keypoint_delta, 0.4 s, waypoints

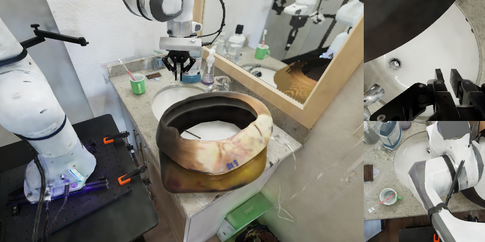R -1 385 668, 1 100 -3, -100 1 5, 16. Camera 565, 2 69 72, 100 -3 0

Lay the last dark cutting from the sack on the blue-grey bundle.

R556480368490500523506500490
